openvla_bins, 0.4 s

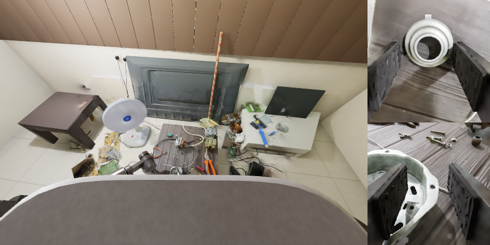R -23 358 946, -46 -35 82, 85 -44 29, 32. L -222 383 948, 1 62 78, -23 -76 61, 45. Base. Camera 998, 0 -62 -78

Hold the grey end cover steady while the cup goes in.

128 128 128 128 128 128 59 126 128 129 129 127 128 94 128 128 128
